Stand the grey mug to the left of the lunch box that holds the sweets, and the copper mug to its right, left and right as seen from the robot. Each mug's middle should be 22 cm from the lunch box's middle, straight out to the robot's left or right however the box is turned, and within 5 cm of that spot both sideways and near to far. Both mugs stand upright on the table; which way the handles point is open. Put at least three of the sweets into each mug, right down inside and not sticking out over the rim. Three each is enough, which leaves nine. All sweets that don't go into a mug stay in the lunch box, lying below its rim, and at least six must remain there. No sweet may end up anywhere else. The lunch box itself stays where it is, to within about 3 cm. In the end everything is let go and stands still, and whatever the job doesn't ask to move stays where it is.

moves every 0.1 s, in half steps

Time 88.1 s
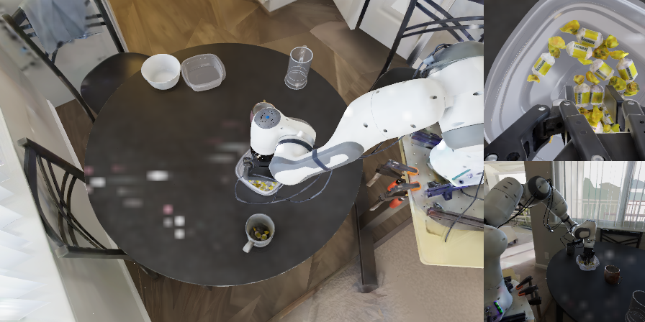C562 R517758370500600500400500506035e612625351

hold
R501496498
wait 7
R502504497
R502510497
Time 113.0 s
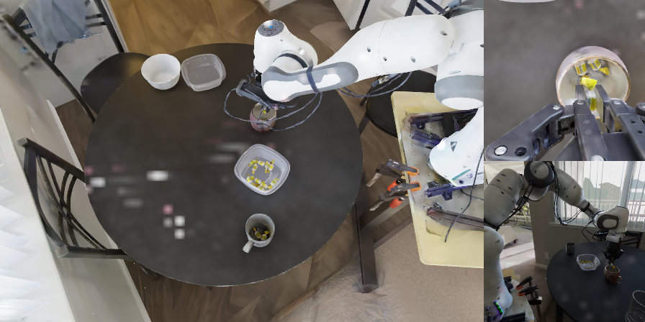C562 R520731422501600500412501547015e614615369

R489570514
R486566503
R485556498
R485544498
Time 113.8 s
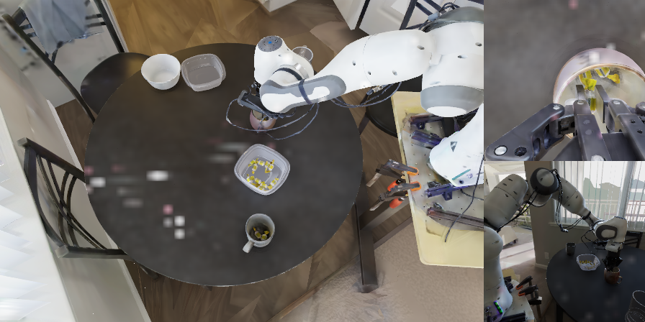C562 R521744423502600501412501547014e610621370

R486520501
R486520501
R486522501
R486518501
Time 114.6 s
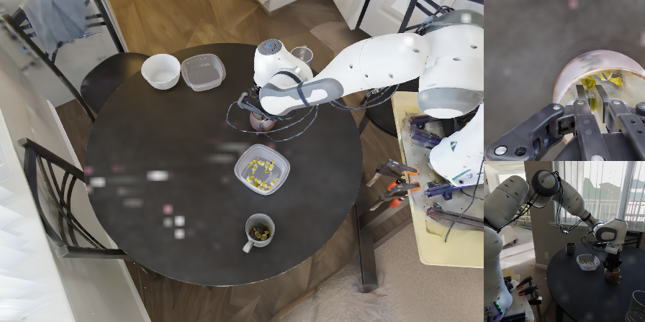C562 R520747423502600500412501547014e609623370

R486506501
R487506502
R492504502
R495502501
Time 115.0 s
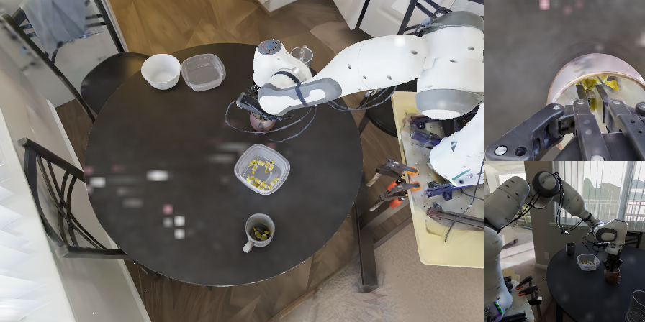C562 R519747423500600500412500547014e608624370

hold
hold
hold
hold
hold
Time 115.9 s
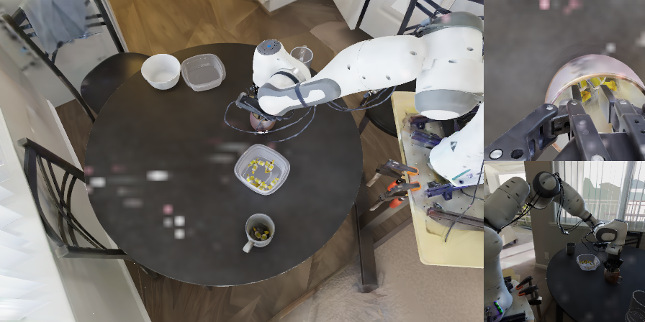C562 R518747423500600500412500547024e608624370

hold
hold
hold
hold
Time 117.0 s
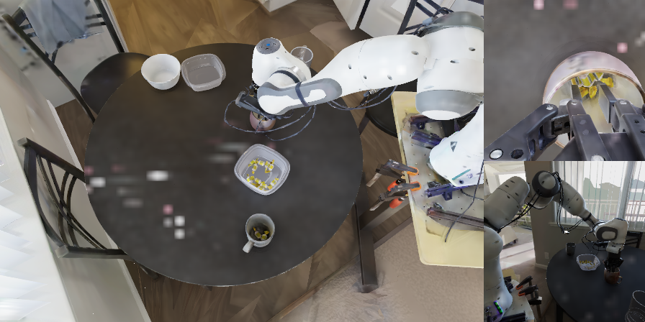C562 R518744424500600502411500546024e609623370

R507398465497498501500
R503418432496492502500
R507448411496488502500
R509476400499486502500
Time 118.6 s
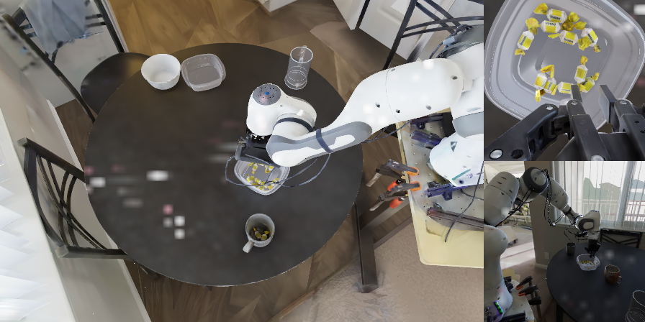C562 R511741376495600501401495515024e616618354

R491564495
R488558500
R486546501
R483538501
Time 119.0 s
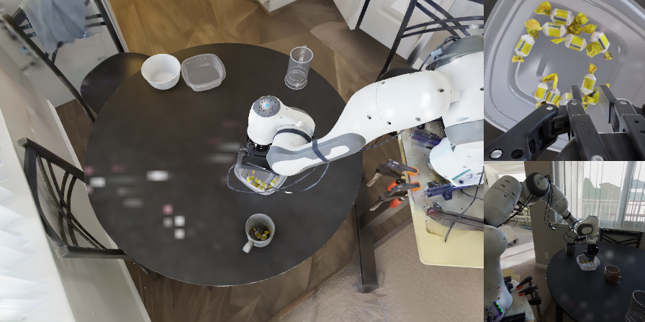C562 R512750376496600503401495514024e613623352

R483530501497500505500
R483526501497500505500
R484524500497500505500
R485520498494500506500e488510516
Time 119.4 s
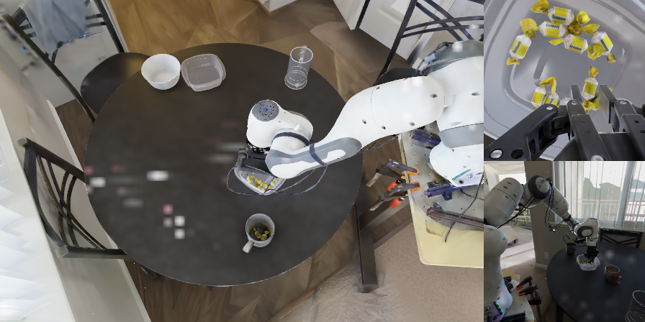C562 R512754376496600504401495514024e612625352

R487520499494500506500e490508517
R490520501494500506500
R491518504495500504500
R492512502
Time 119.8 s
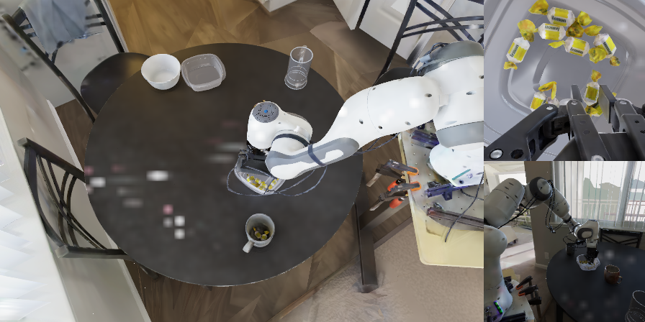C562 R512757376496600503401495515024e611627353

R490508501
R488504500497500505500
R488502500497500505500
R488502500497500505500
R488502500
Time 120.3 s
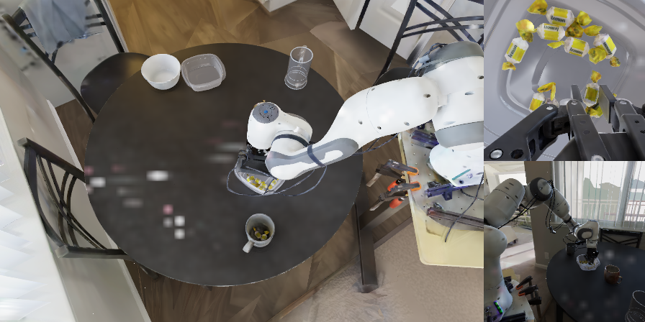C562 R511757376495600502401495515024e610627353

R491502499
R493502500
hold
hold
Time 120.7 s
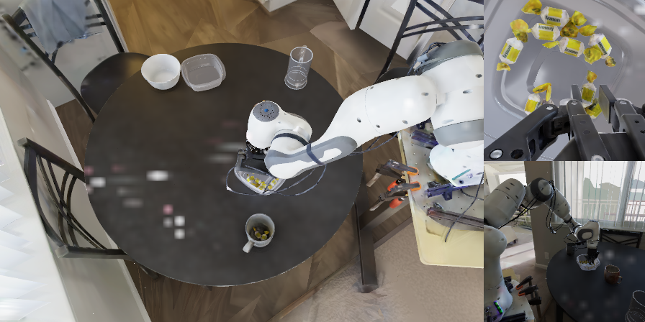C562 R510757376493600501401493515024e610627354

hold
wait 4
R500506500
R499512502
R499514502
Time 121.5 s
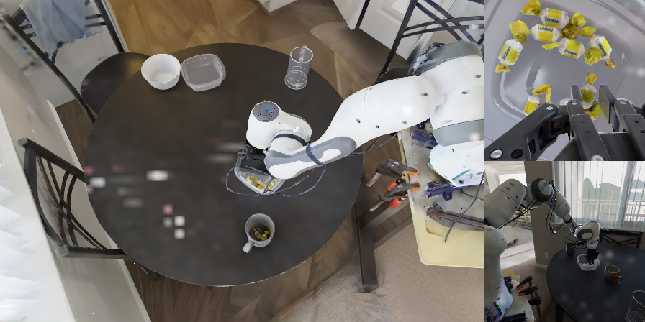C562 R510758376493600501401493515024e610628354

R498516503
R497518501
R499516502
R499514502
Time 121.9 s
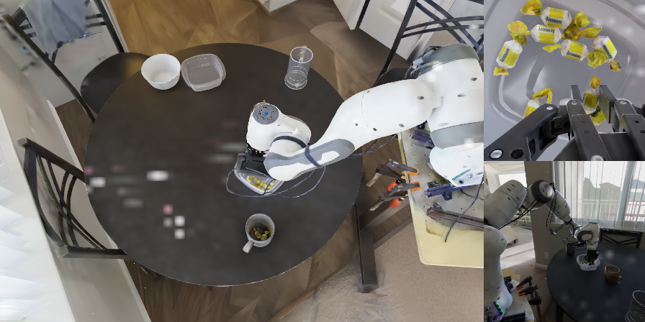C562 R510761376494600501401493515024e609629354

R499508502
R499504502
hold
hold
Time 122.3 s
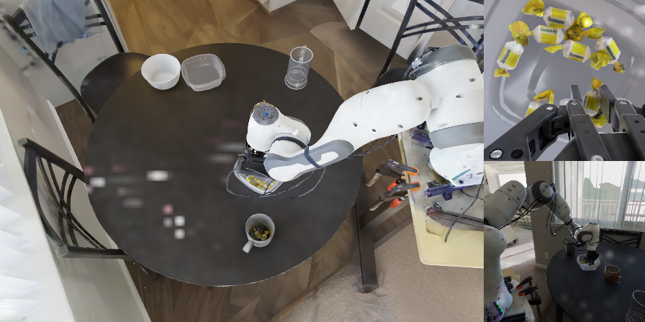C562 R510761376494600501401493515024e609630354

R497500501500500500476
R499500502500500500476
R500500500500500500479
R501500498500500500486
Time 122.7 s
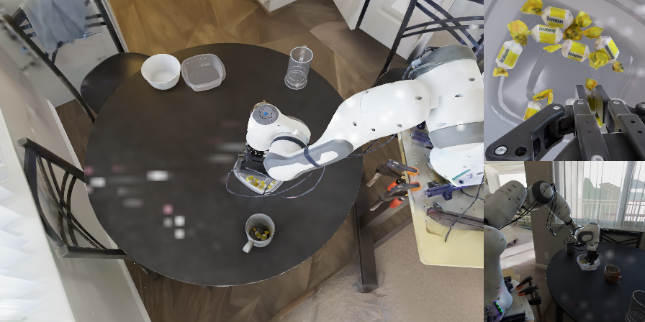C562 R510761376493600501401493515014e609630354

R501500498500500500486
R501500498500500500486
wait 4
R504484500
R507468500
R510436499
R512404500
R508372507500500496490
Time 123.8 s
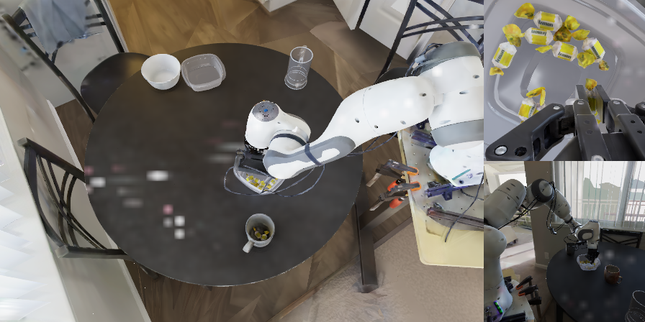C562 R507756376491600501402491515014e610627355

R512354512501500491490
R509356517499500486490
R503366518500502484490
R500390519502504485490
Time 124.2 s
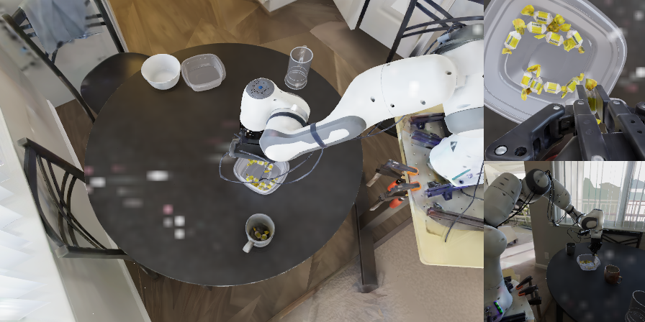C562 R505736377494600499401494512014e614619356

R498412520502504485490
R502446515503506488490
R508470514504506489490
R512484514505506491490
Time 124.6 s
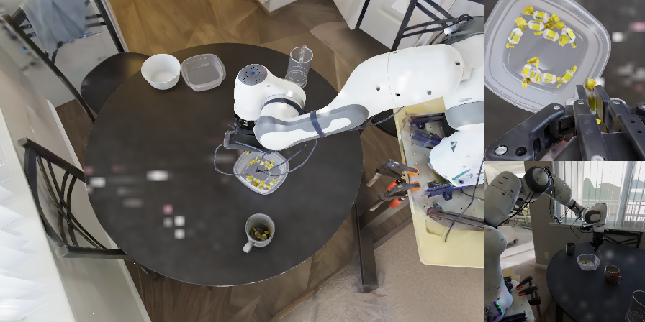C562 R503728378497600498401497512014e614618358

R514490511505506491490
R514492511507506492490
R513492510507506492490
R509492508506504494490
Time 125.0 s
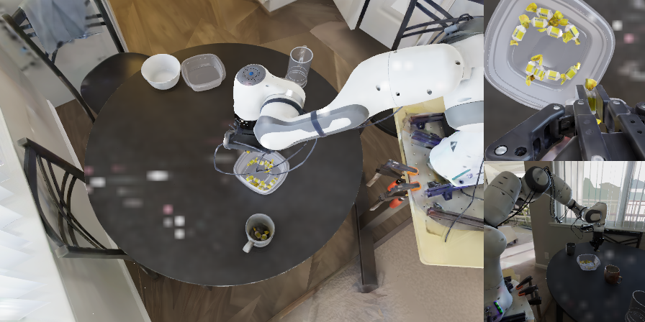C562 R505728379499600499401499513014e614618358

R506492506
R503496502
hold
hold
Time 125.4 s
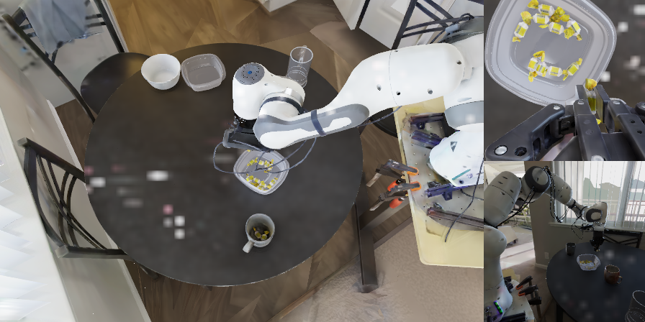C562 R505727380500600500401500514014e614618358

hold
hold
hold
R501502503
hold
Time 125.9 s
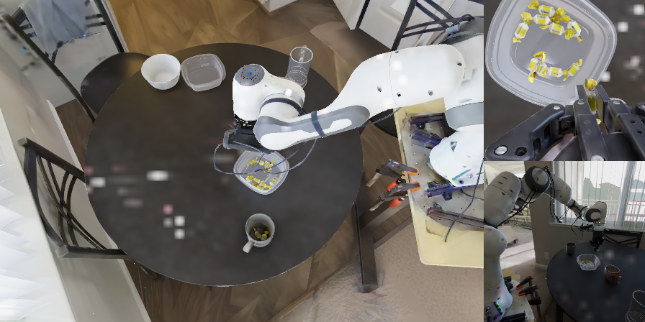C562 R505727379500600501401500514014e614618358

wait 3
R502500480
R504500463
R507500434
R510500413
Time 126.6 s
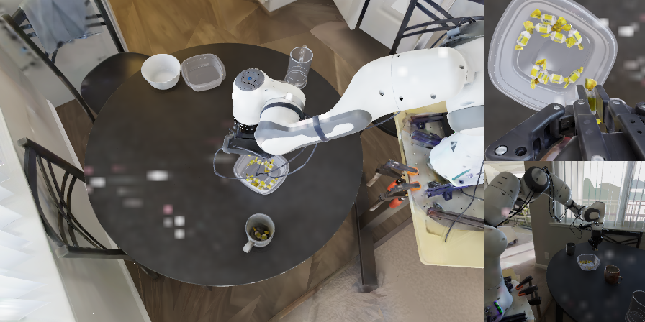C562 R505727374501600501401500514014e615618356

R512500409
R513498408
R514498410
R514496410
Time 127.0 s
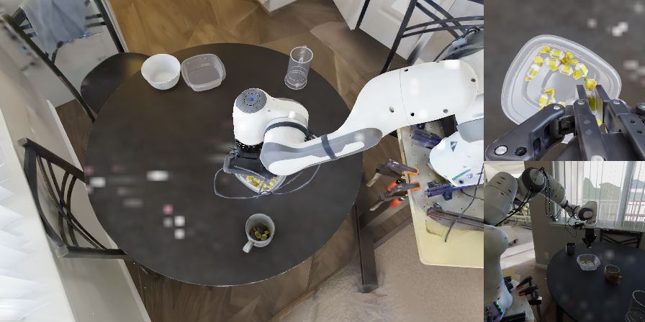C562 R506728360501600501401501514014e617618350

R513496436
R512496433
R514496427
R514496415
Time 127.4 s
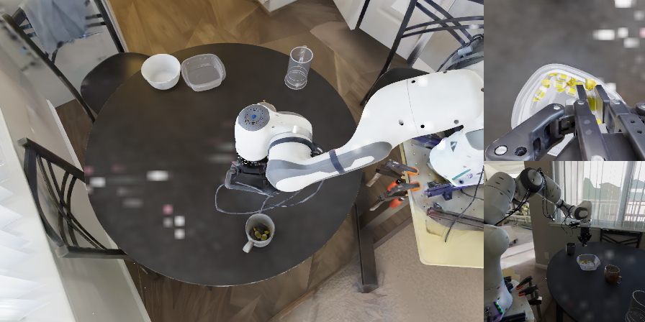C562 R508728349501600502401501514014e619618346

R512496430
R510496425
R508494421
R507494411
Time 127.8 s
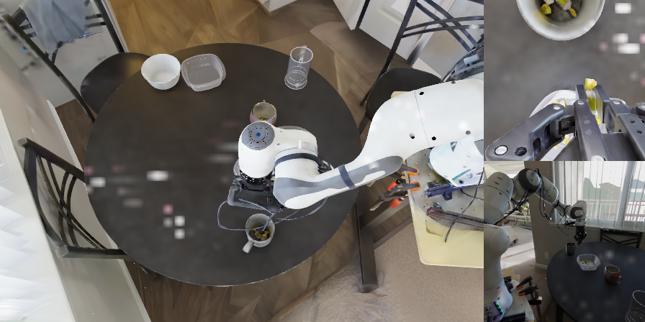C562 R510728339501600502401500514014e620618343

R504494428
R504496423
R504500419
R504500416
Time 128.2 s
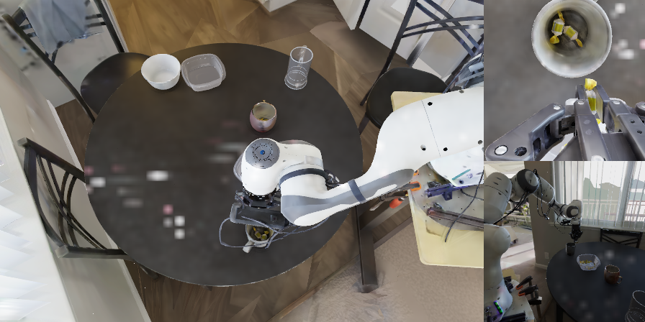C562 R511727326500600501401500514014e622619339

R504514412
R503528413
R501550440
R497564466
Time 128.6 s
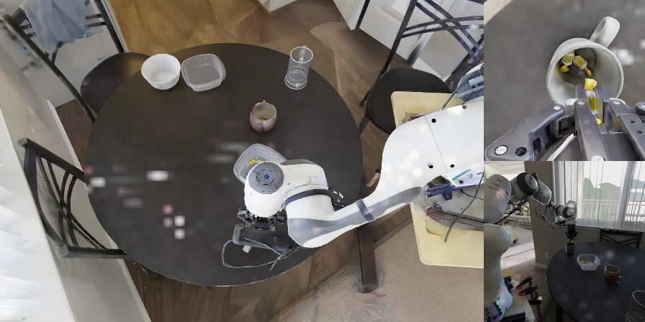C562 R514731315501600502401501514014e622621336

R492560486
R487554495
R485544491493502503490
R485536486492502505490
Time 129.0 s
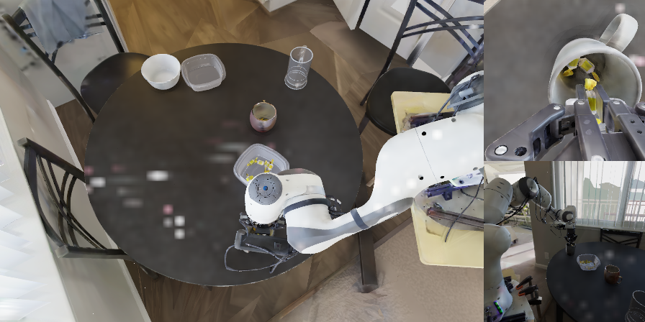C562 R515739316502600504401501513014e621626334

R484530484491502504490
R486526485491502504490
R486520485489504503490
R486520485489502503490
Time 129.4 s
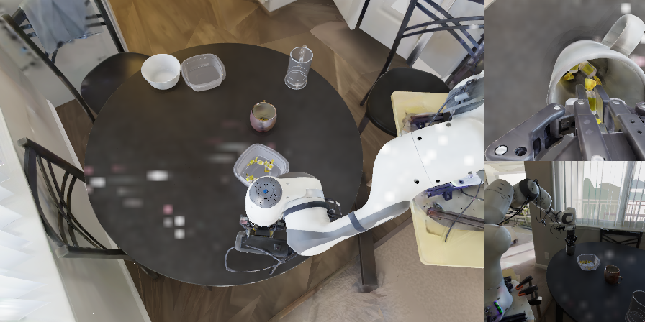C562 R515742316502600504401501514014e620627333

R485520486491502504490
R485522486491502504490
R486518485491502504490
R486514485491502504490
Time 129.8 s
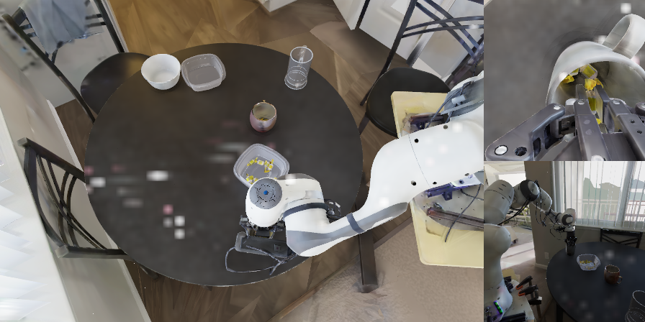C562 R515745316501600505401501514014e620628333

R486508485489502503490
R486506485489502503490
R486504485489502503490
R486504485491502504490
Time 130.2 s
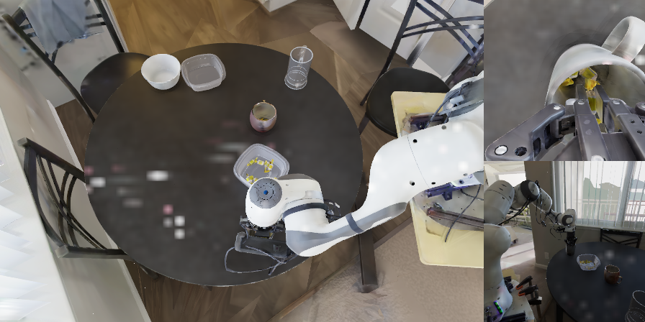C562 R514745315501600503401500515014e620629333

R488502488492500502490
R492502493
R496502495
hold
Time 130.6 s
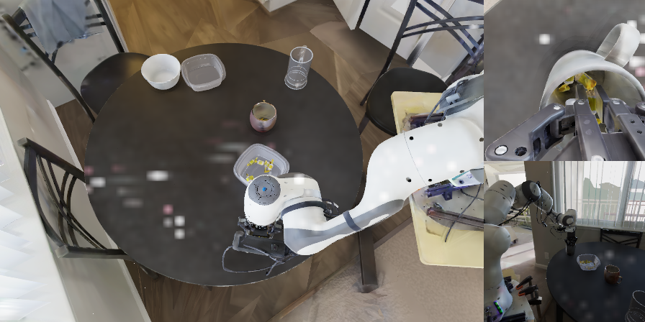C562 R513745314500600500401500516014e619629335

hold
hold
hold
hold
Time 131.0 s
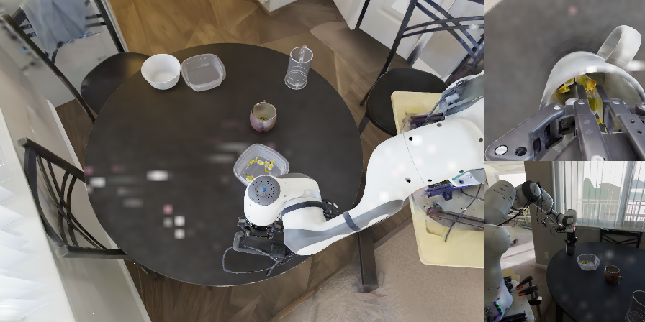C562 R513746314500600500401500515014e619629335

hold
hold
R499498502502500501514
R499498502502500501511
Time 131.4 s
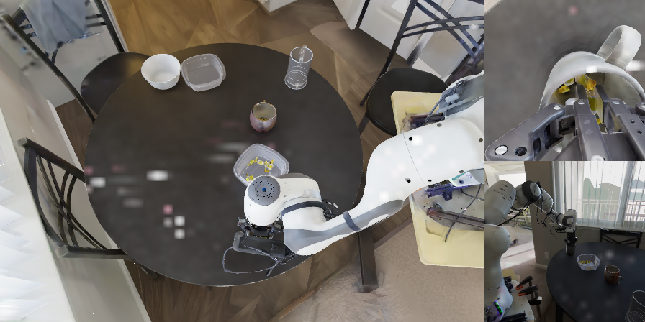C562 R513746314500600500401500514014e619629335

R500498500502500501511
R502498501
hold
hold
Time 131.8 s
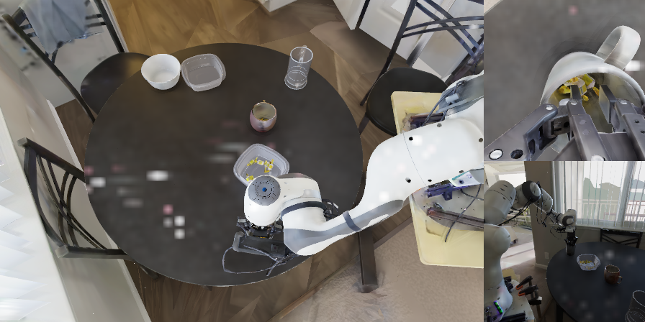C562 R513746313500600500401500514024e619629335

hold
hold
R502500504
R501500505
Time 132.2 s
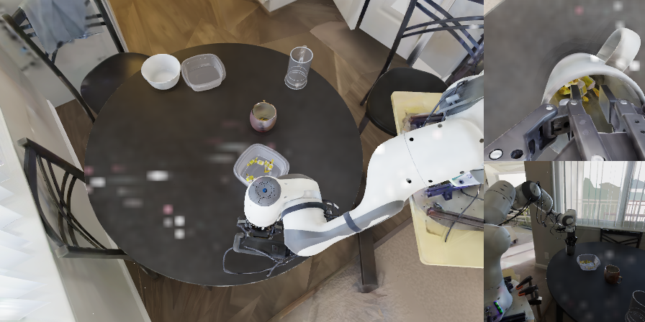C562 R513745313500600500401500514024e619629334

R501500505
R503486507
R504472505
R508442507
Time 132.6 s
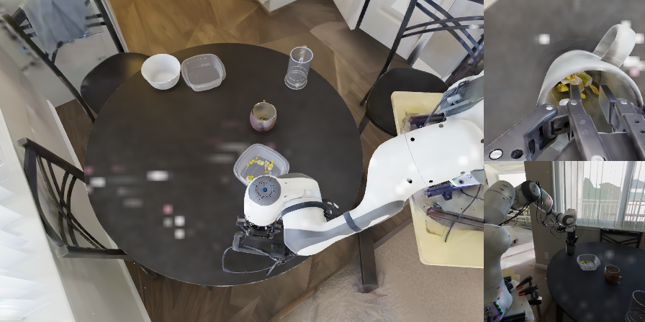C562 R512744314499600501401498514024e619628334

R511414504
R517386506499502495515
R524368507500502493515
R528370508500502493540
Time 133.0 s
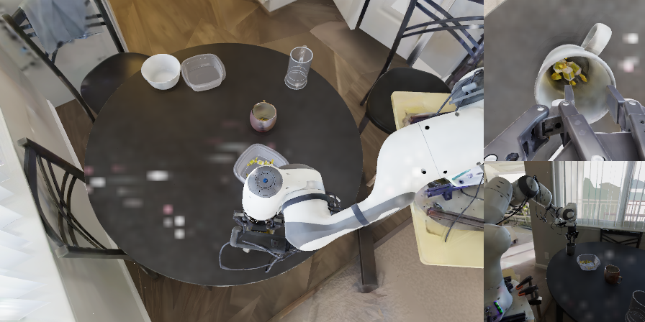C562 R510733314497600501401497513037e621624335

R526382507500502493533
R527406505500504493540
R527428505500504493540
R525454505501504494533
